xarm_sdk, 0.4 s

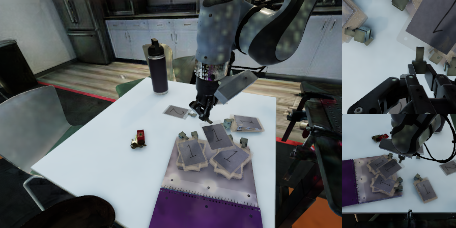R 511 91 103, 7 -10 -99, 44 90 -6, 20. Camera 403 541 467, 37 -70 -61, -91 -42 -7
arm.set_servo_cartesian([510.9, 90.8, 102.8, -176.3, 6.2, 154.2])
arm.set_gripper_position(196)

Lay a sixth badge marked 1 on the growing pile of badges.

arm.set_servo_cartesian([469.2, 49.0, 104.7, -175.4, 8.3, 201.0])
arm.set_gripper_position(0)
